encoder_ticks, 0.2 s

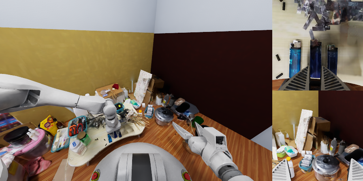R joints -128 4 8 -164 5 -16 6, 336 -262 271, 94 -1 -34, -1 -100 1, 119. L joints -41 52 128 -115 -165 -7 57, 395 195 31, 2 3 -100, 48 -88 -1, 21. Base. Camera 36 24 706, 84 0 -55, 0 -100 0
591,2093,2142,183,2104,1868,2115,119,1583,2645,3506,734,176,1968,2696,21,0,0,2048

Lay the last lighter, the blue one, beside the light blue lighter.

591,2093,2142,183,2104,1868,2115,119,1585,2645,3510,732,177,1965,2693,16,0,0,2048
